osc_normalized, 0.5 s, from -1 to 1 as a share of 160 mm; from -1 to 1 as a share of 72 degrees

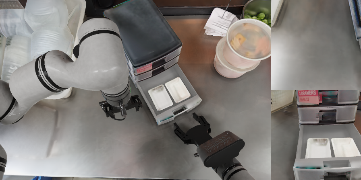R 300 -121 33, 72 39 -58, 48 -88 0, 61. L 307 63 137, 2 0 -100, 31 -95 0, 61. Camera 147 -3 713, 36 6 -93, 3 -100 -5

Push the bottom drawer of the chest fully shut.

[0.000, 0.000, 0.000, 0.000, 0.000, 0.000, -0.99, -0.119, 0.180, 0.077, -0.002, 0.016, -0.040, -1.00]
